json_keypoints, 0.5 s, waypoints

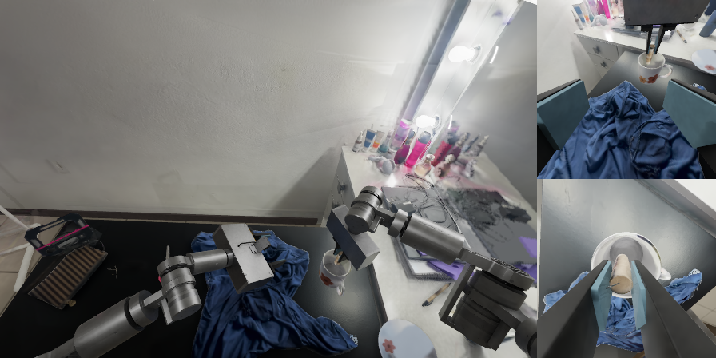R 449 -233 107, 3 2 -100, -92 -39 -3, 17. L 416 -21 197, 44 -67 -59, -87 -47 -11, 73. Base. Camera 78 -1 821, 69 -2 -72, -1 -100 1
{"right": {"points": [445.2, -235.3, 227.0, 465.7, -226.0, 107.7, 432.1, -240.5, 106.4]}, "left": {"points": [363.0, 59.8, 268.3, 375.1, -42.9, 191.7, 456.5, 0.9, 202.3]}, "base": [0.0, 0.0, 0.000]}

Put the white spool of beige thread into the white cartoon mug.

{"right": {"points": [442.2, -237.9, 169.7, 454.3, -231.9, 50.1, 436.0, -240.0, 49.5]}, "left": {"points": [363.0, 59.7, 268.4, 375.0, -42.9, 191.6, 456.8, 1.0, 202.5]}, "base": [-0.1, -0.1, 0.000]}
